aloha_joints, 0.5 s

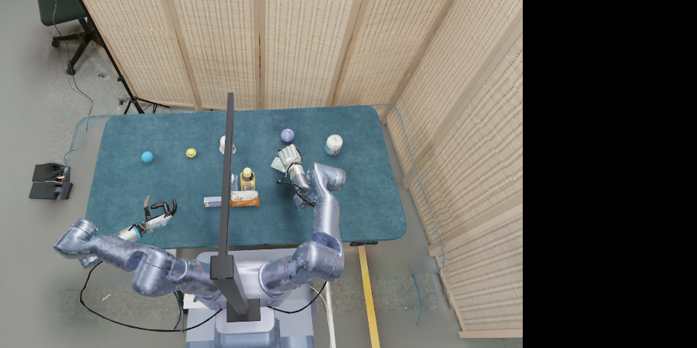R joints 77 -88 -18 -84 -19 65 -40, 512 -201 94, 5 6 -100, 88 48 7, 94, tips -41 77 128, -47 157 129, -50 72 89, -62 74 75, -78 69 66. L joints -25 -73 22 -65 117 92 95, 326 317 172, 99 4 -10, 0 -94 -34, 83, tips -18 72 134, -8 142 154, 16 64 116, 31 67 102, 47 63 92. Camera -169 -46 1322, 46 -2 -89, -3 -100 0
[-0.435, -1.267, 0.391, -1.141, 2.050, 1.613, 1.660, 0.79, -0.018, 0.072, 0.134, -0.008, 0.142, 0.154, 0.016, 0.064, 0.116, 0.031, 0.067, 0.102, 0.047, 0.063, 0.092, 1.350, -1.539, -0.316, -1.459, -0.335, 1.136, -0.693, 0.93, -0.041, 0.077, 0.128, -0.047, 0.157, 0.129, -0.050, 0.072, 0.089, -0.062, 0.074, 0.075, -0.078, 0.069, 0.066]

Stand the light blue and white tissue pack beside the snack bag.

[-0.405, -1.238, 0.395, -1.016, 2.068, 1.705, 1.554, 0.85, -0.018, 0.072, 0.134, -0.008, 0.142, 0.154, 0.016, 0.064, 0.116, 0.031, 0.067, 0.102, 0.047, 0.063, 0.092, 1.397, -1.868, -0.417, -1.039, -0.281, 1.081, -0.924, 1.00, -0.041, 0.078, 0.128, -0.047, 0.157, 0.129, -0.050, 0.072, 0.089, -0.062, 0.074, 0.075, -0.078, 0.069, 0.066]
